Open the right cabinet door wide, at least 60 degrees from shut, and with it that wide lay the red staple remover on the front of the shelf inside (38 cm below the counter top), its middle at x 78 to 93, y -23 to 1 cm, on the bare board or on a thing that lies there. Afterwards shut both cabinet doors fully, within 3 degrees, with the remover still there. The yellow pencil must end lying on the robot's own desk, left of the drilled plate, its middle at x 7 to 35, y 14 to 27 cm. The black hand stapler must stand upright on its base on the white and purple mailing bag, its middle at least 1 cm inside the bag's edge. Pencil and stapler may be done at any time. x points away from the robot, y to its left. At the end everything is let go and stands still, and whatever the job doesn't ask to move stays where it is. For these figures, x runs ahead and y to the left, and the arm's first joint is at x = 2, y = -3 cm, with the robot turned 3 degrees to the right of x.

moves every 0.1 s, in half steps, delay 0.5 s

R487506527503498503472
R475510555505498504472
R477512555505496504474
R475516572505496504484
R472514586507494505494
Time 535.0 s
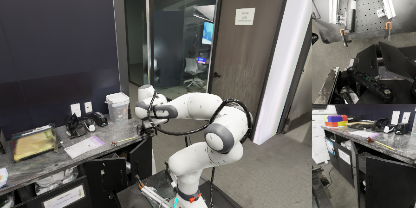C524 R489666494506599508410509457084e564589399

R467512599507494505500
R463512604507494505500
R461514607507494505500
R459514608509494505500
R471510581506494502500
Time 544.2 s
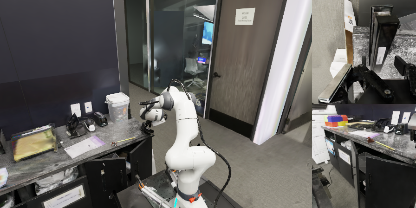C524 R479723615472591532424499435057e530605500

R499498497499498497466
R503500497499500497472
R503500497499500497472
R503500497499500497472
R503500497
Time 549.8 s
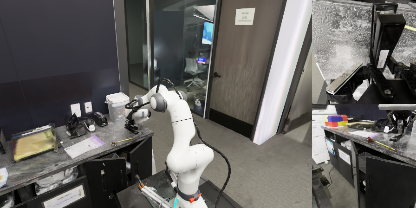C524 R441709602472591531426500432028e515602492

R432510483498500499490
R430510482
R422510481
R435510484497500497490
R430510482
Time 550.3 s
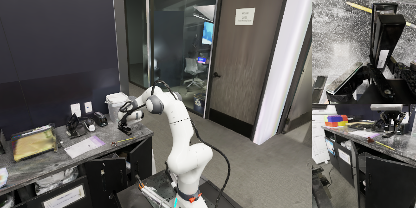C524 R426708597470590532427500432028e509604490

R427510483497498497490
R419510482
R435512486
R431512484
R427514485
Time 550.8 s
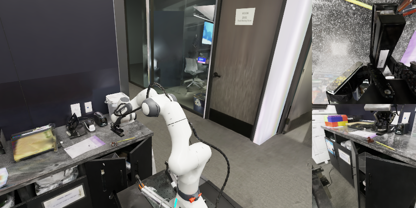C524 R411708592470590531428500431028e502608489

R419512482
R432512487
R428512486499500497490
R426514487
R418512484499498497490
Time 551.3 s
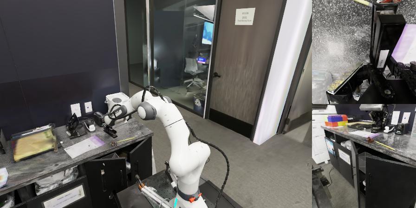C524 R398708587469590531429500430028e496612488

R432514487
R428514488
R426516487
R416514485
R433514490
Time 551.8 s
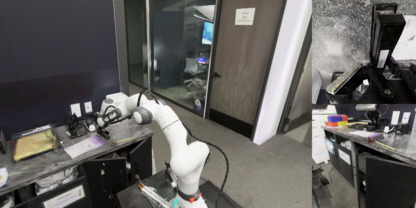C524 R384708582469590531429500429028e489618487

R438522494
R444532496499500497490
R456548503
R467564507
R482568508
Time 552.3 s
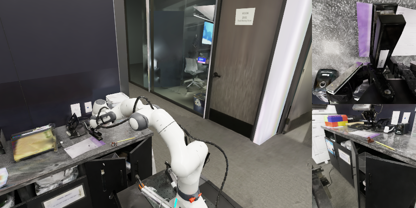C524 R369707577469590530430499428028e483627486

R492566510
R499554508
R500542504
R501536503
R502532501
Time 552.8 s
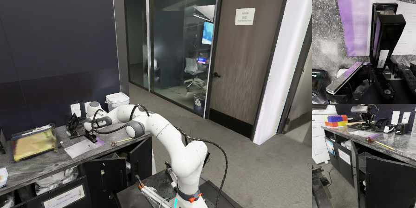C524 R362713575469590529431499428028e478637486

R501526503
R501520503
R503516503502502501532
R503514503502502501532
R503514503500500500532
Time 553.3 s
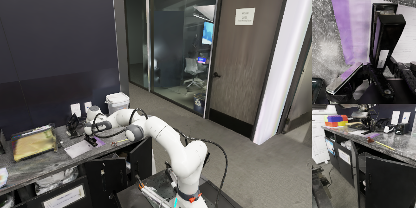C524 R362721575470591529430500428028e477643487

R506520500499500497524
R509522499499500497515
R507520498499500497506
R507518498
R505514498
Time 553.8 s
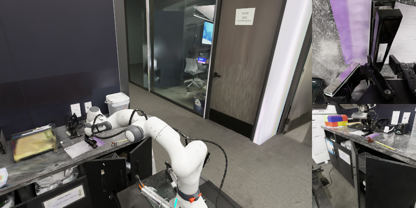C524 R361720575469590530430500428046e477644486

R503506499
hold
hold
hold
hold
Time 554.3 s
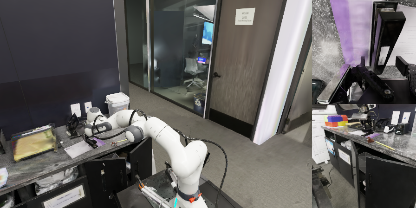C524 R362723575470591530430500428061e477644487

R501466498
R503434497
R507408494
R511396489
R516426485
R520458482494500493500
R520488482494500493500
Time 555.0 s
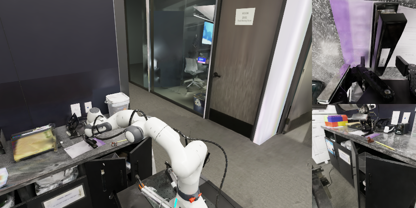C524 R362721576469590530430500428061e477643486

R517504483494500493500
R515506484494500493500
R512502485495500496500
R509498488
R506494489
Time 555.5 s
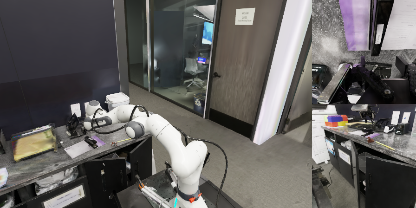C524 R361707576468589532430500428061e478636486

R503494493
R501498496
hold
hold
R499504502
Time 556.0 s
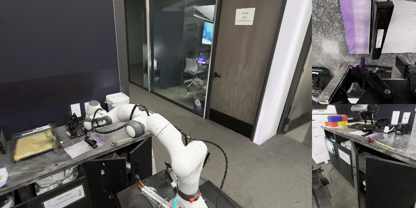C524 R363708575469590530430500429061e479635485

R497502503
R497500503
R497500503
R497500503
R497500503
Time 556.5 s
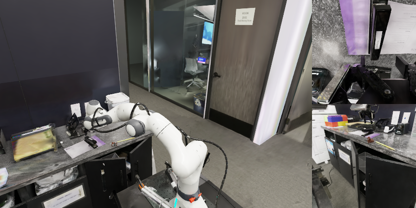C524 R363708574470591529430500428061e479633485

R497500503
R497500503
R497500503
R497500503
R495500502
R495500502
R495500502
R513500505500490496474
R531500508498480493474
R555502512499466487476
R577502512498456482486
R590502504495450479500
R598500496494448476500
R599498488493446474500
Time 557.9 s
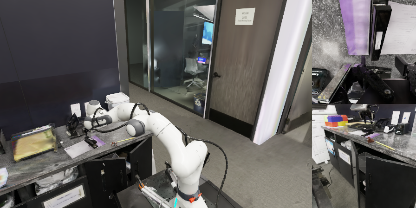C524 R364708575470591529432500427049e480633486

R599498486493446474500
R599498486493444474500
R599500486495444474500
R600500489495446474500
R600500491495446474500
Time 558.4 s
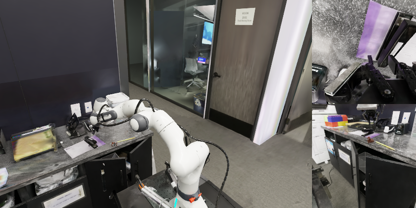C524 R376709580471594521453505412034e486629491

R602500492495446474500
R601500493495446474500
R600500495497446475500
R600500495497446475500
R596502496496446477500
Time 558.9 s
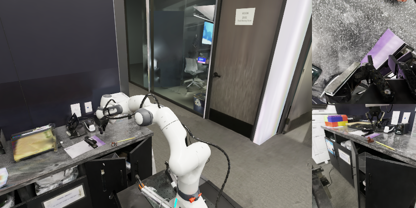C524 R391710582479597510484507402034e493624495

R594504495494446476500
R596514496496450477500
R597520498495454479500
R595536498496468483500
R591544496496478488500
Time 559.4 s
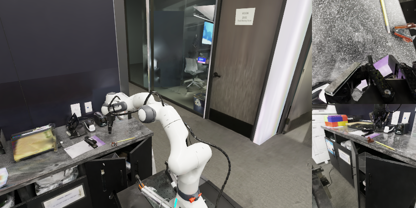C524 R406710584489599504516506401034e497622497

R584546493498488493500
R570540495500492496500
R550522493501492498500
R541516492501494498500
R534512494503494499500
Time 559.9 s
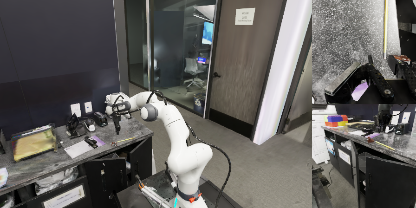C524 R421716586498600500538501407034e501621499

R533512493503494499500
R532514495503494499500
R532512495503494497500
R529510496503494497500
R529508498
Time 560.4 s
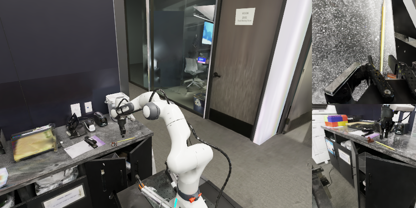C524 R429723586499600499539499408034e505620501

R529508498
R526504499
R524500498
R520498499
R518496498
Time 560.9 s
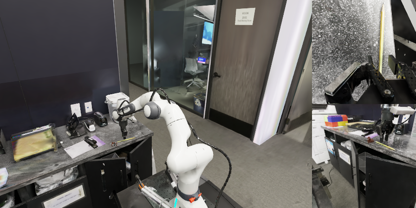C524 R431726586499600499540499408034e506619501

R518494498
R518494498
R516494497
R513496499
R507498498
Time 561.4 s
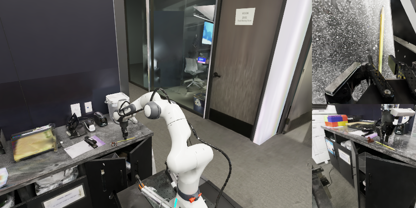C524 R433728586499600499540499408034e506619501

hold
hold
hold
hold
R497502503
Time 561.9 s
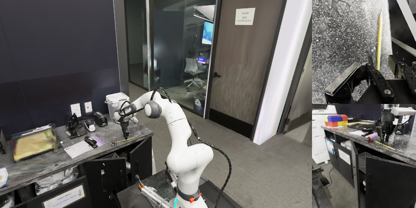C524 R435727586500600500542500409034e507617500

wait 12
R497510503
R497518503
R499522504
R499524504
R499522504
R499516502
R499514502
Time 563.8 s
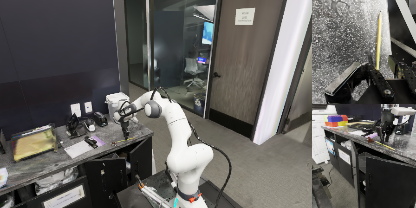C524 R435728586500600500542500409034e507618500

R499514502
R499512502
R499508502
R499506502
R499506502500502500467
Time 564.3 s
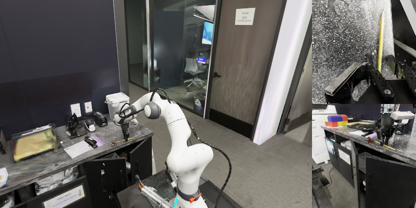C524 R435732586500600500542500409034e506619501

R500506500500502500467
R500506500498502499469
R501508498498502499479
R501508496498502499488
R502508494498502499494
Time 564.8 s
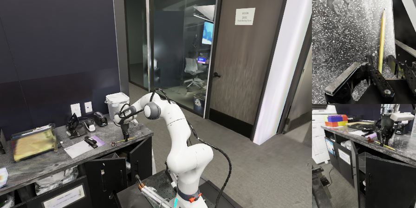C524 R434732586500600500542500409032e506620502

R502508494498502499494
R502508494498502499494
R502508494
R502508494
R502508494
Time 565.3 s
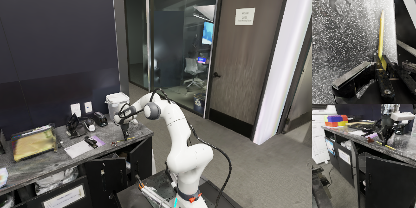C524 R434732587500600501542501409007e506619501

R502508494
R502508494
R502508494
R502508494
R502508494
R502508494
R502508494
R502508494
R502508494
R505476491
R507444488
R510416485
R512390481
R512402479
R511428476
R512458475
R510478474493502502494
R510484474493502502494
R509482478
R508480484
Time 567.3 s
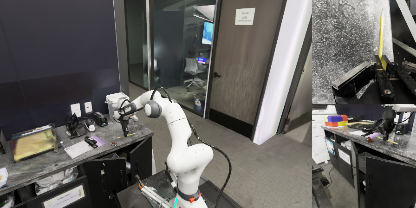C524 R434721588500600503542502409007e507616499

R506484489
R504492495
hold
R499504502
R497506503
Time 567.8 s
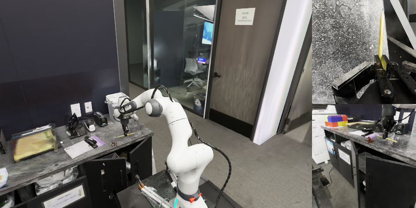C524 R435719585500600500541500409007e508613498

R496504505
R495502507
R495502507
R495502507
R495502507
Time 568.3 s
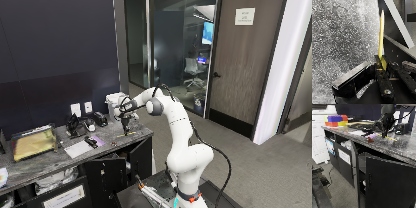C524 R436718584500600499541499409007e509612498

R495502507
R495502507
R495502507
R495502507
R495502507
R496502505
R497502503
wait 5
R505502470501508498494
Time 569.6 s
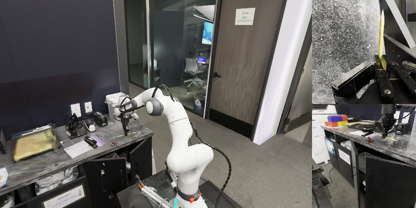C524 R436718585500600500541500409007e509612498

R512504440501518498494
R514504435501520498494
R522498414501526498494
R531492403503530499494
R537490390503534499494
R539488403503528499494
R542488400503530499494
R544490397503532499494
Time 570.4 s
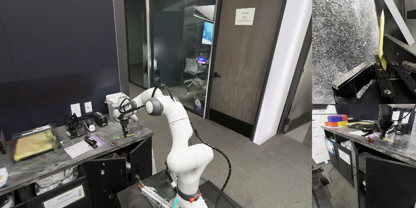C524 R435720579499600499536499407007e509609496

R545492389503536497494
R540492406503530497494
R541490402503530497494
R542490400503532499494
R545492393503536499494
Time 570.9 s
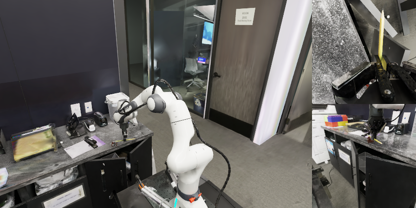C524 R436721565499600499521499402007e511601488

R540492411503530499494
R541490409504530500494
R541490404504532500494
R542492394504536500494
R540490412504530500494
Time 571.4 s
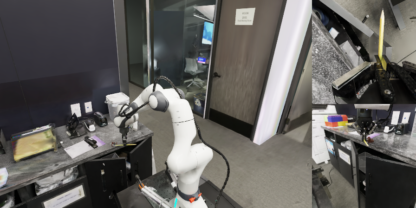C524 R439721549499600498505498400007e513594480

R539490408504530500494
R540488406504532500494
R542490396504534500494
R537490414504528500494
R539490410504530500494
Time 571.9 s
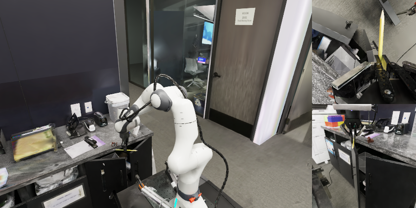C524 R442722534500600498489498401007e516588472

R539490408504532500494
R541492398504536500494
R536490415504528500494
R537490414504530501494
R538490412504532501494
